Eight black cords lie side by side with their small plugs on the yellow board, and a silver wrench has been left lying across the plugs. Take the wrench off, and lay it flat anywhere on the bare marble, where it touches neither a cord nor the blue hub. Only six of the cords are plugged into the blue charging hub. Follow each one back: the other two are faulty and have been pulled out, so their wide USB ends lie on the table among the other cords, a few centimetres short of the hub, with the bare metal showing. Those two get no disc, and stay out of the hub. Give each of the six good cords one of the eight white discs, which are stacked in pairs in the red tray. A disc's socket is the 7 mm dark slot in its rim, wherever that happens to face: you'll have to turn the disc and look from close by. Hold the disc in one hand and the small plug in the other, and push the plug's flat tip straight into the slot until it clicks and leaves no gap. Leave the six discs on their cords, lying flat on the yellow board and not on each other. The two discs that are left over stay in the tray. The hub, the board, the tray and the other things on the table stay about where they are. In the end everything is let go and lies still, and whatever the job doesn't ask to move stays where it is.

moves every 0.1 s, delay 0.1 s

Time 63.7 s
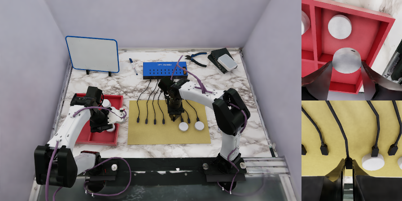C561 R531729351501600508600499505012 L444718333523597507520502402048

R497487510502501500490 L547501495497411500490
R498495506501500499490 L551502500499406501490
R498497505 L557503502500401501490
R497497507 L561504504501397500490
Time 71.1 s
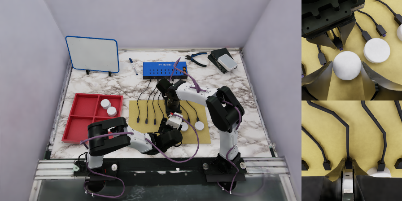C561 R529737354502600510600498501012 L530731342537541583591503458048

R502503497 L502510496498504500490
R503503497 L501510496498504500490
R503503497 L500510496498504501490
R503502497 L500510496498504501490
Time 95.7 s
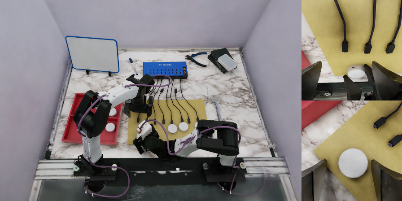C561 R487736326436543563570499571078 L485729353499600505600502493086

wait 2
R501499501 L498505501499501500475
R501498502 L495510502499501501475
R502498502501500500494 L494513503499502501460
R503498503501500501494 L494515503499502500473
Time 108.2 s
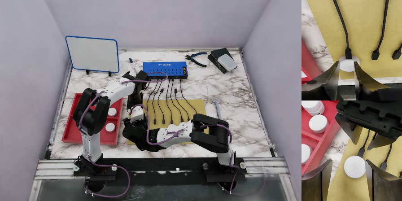C561 R478722344465538586593505536058 L481729359500600505599501489023

R584505481499504498508 L443460528510560497517
R596512483499505497508 L430471532513568497517
R596514484499505496511 L424487534514567497530
R597514485498505495506 L423502532512566499519
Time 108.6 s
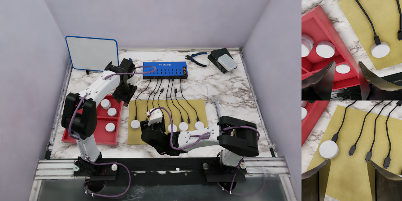C561 R502719338468539587594503533066 L464716367507599514585501448042

R600516486498505493508 L436518528509552499520
R603519486498506490505 L449527526507538498508
R592520487498505490506 L472528518504523498506
R581520488498505490500 L489527511501512498500
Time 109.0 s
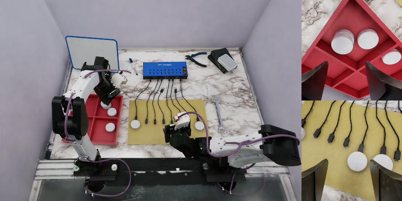C561 R530719334471539587595503530074 L441718373513598516558506419064

R556518491498503492500 L500523508500507498500
R539518494498503492500 L504519505499504497500
R524519496498502492500 L505515505499503497500
R517521497497502491500 L505514504498503497500
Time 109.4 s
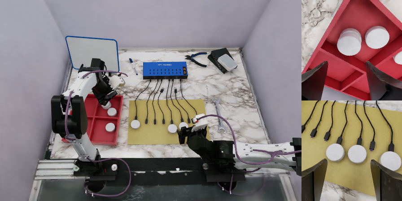C561 R544717332472537589596505528077 L439720374514598517553507415065

R513519498497501493500 L505514504498502497500
R511517498498501494500 L505514503498502497500
R509516498498501495500 L504512503498501498500
R508516497498501494500 L503507502
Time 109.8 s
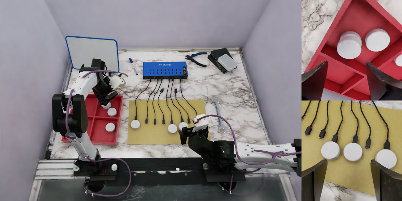C561 R546719332473538589596503527077 L439723375516597516552505415065

R507514498498501495500 L501503501
R504509499499501497500
R503504500
hold
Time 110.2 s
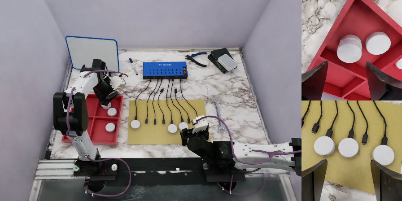C561 R548723331476541588596499527077 L440724375517597516552505414065

hold
hold
hold
hold
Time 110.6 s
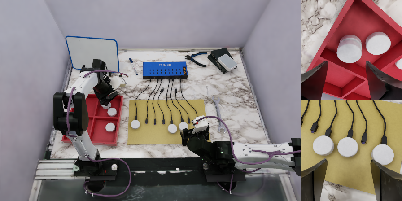C561 R548723331476541588596499526077 L440724375517597515552505414065

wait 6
L500503498498500500500
L500506497
L500515498495500500500
L500524498493500500500
L500523499494500500500
L500516501496500500500
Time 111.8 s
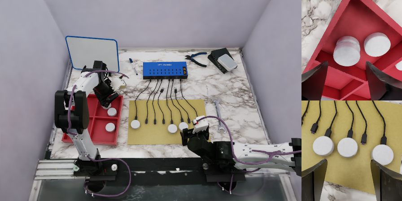C561 R549723331477541588597499526077 L440728374517598510552500414065

L501505503
L501500504
L501499504
L501499504
L501500504
L501499504
L501499504
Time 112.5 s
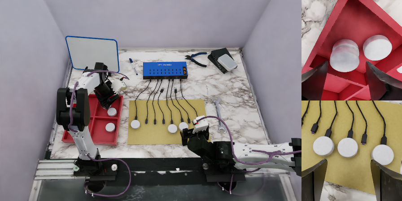C561 R548723331477541588597499526077 L440731373517598508552498414065

L501499503
L501499503
L501498503
L501498503
L500498502
L500498502
L500499502
hold
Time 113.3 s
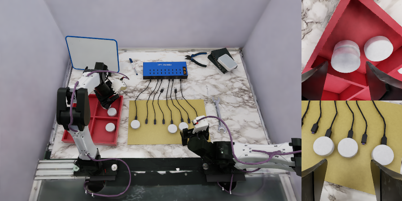C561 R548723331476541588597499526077 L440731374517598508552498414065

hold
hold
hold
L500500499500500500471
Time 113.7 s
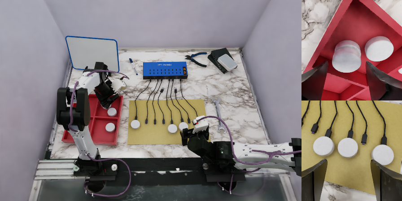C561 R548723331476541588597499526077 L440731374517598508552499414065

L500500499500500500471
L500500499500500500478
L500500499500500500488
L500500499500500500488
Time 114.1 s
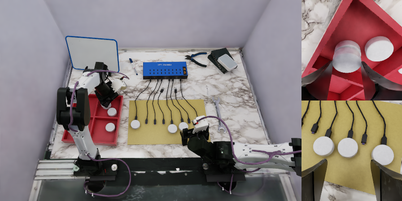C561 R548723331476541588597499526077 L440731374517598508552499414048

L500500499500500500488
L500488498
L500475498500501500490
L510460493501507500490
L519448488502513500490
L536459466502525500490
L552474447501535500490
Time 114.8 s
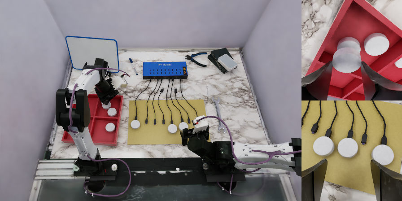C561 R548723331476541588597499526077 L442724375517598510547501412048

L559490433499540500490
L559500427497540501490
L557504432498537500490
L556504438500533500490
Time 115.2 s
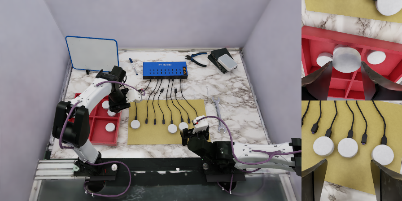C561 R548723331476541588597499526077 L462719357520598503509501400048

L556511441501527499490
L557518445501521498490
L551524448500516499490
L546526452499512501490
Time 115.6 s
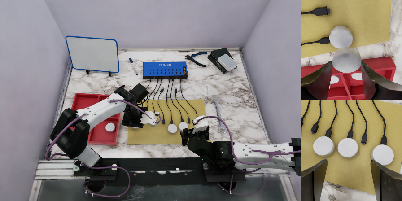C561 R548723331476541588597499526077 L481723338520598495474501403048

L536522461500509501490
L527521468499507502490
L515517478500503502490
L508513487501501502490
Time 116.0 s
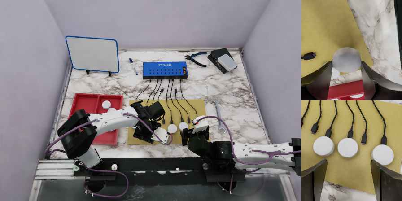C561 R548723331476541588597499526077 L494728325520598491459500409048

L501514494
L497518498501498503490
L493519499500498503490
L492517499500498504490
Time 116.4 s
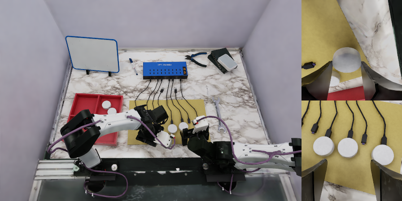C561 R548723331476541588597499526077 L497731323520598491457501410048

L491513499501498503490
L492509500501498503490
L491508500501498503516
L492506500501498503516
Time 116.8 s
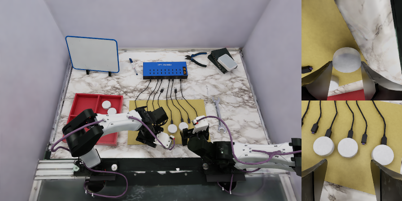C561 R548723331476541588597499526077 L497733323520598491457500410049

L492506499501498503515
L491506499500498504500
L491506499500498504500
L492505499500498504500
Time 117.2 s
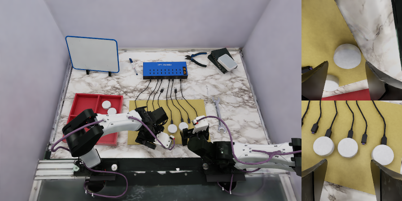C561 R548723331476541588597499526077 L497734323520598491458500409064

L494504498500498503500
L493491497499496503500
L493478497499493503500
L496475507499474504500
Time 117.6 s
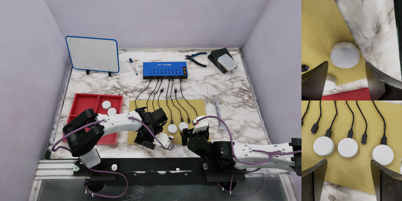C561 R548723331476541588597499526077 L494735323516598492460499408064

L502473519501455503500
L507477529503440501508
L505485534502431503508
R486497499500497503500 L501493532500429505510
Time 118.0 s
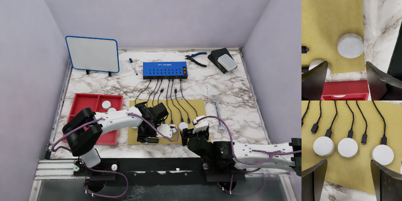C561 R548723331476541588597499526077 L494729327515599498497499400068

R472493499501495506500 L501495531499428505505
R448494496501490507500 L502493530498428504508
R427494492501486507500 L503492531498428503505
R411495489501482506500 L504492532497429503508
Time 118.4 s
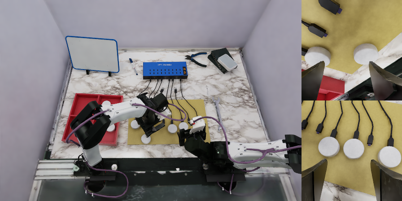C561 R543724331474541587596499529077 L494730336507600505560499420078

R403495487500480506500 L503493532497430503505
R403495486500479506500 L502493530497440503506
R404495486500479506500 L501493528498449503500
R414496486500481505500 L501494525500468502500
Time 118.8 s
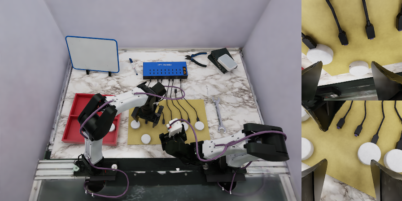C561 R519727328461542582589496545077 L495730345501600504596500471085

R425499487500483503500 L500496524501484501500
R445498489500487503500 L500496517501494500500
R460498492500491503500 L500495512
R476497493499494502500 L500493508
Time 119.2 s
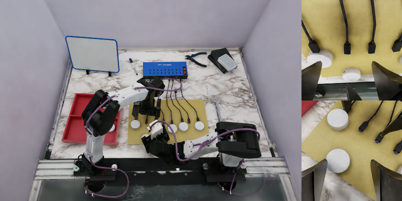C561 R499729326451542576583497555077 L495731351499600504599502490086

R484497494499495502500 L501492506
R488496494499496502500 L501492506
R491497494499496501500 L501492506
R491497495499496501500 L500493506
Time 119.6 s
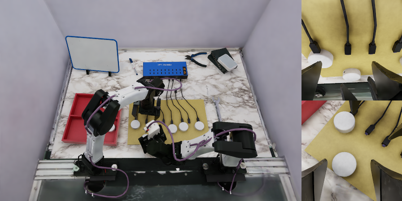C561 R497729326450542576582497556077 L496731351499600504599502490086

R491497495499496501500 L499496504
R492497495500497501500 L498498502
R495498496
R497500498
